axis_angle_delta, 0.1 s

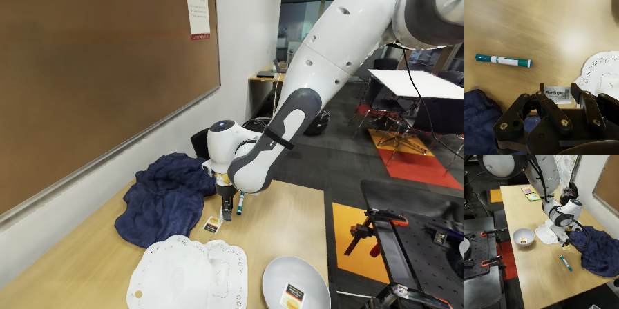R 632 -58 84, -3 -1 -100, -27 96 0, 54. Camera 473 353 633, 27 -78 -56, -95 -32 -2

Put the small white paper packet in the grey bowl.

position: 0.2 0.2 0.5; rotation: 0.02 0.04 -1.00 0.6; gripper: 1.4
